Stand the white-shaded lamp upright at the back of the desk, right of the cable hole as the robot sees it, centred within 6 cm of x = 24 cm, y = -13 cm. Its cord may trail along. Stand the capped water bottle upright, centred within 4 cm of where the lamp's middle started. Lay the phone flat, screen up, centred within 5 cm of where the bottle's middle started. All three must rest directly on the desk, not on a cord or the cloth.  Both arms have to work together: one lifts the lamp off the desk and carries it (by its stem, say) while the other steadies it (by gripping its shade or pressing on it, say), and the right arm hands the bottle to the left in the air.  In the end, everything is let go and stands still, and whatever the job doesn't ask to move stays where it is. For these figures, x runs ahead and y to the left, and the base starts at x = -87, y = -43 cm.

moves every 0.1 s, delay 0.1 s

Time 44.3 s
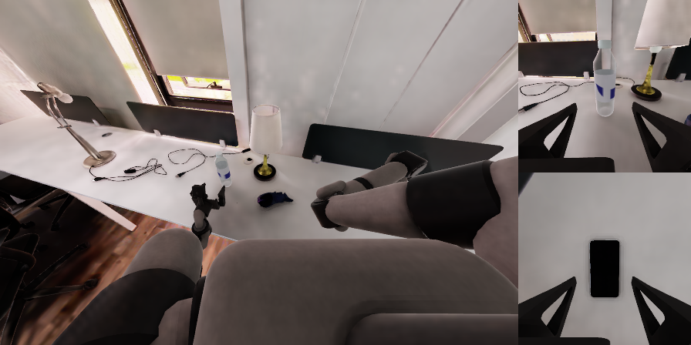C546 R632631336534593515539501408088e547582297 L450625353516499599599500484089e456605221

hold
hold
hold
hold
hold
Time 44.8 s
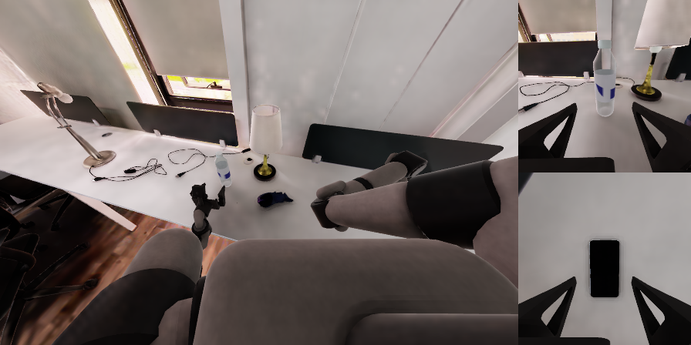C546 R632631336534593515539501408088e547582297 L450625353516499599599500484089e456605221

hold
hold
hold
hold
hold
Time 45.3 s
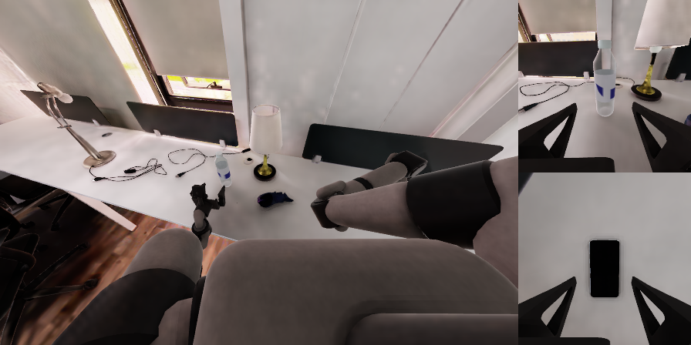C546 R632631336534593515539501408088e547582297 L450625353516499599599500484089e456605221

done
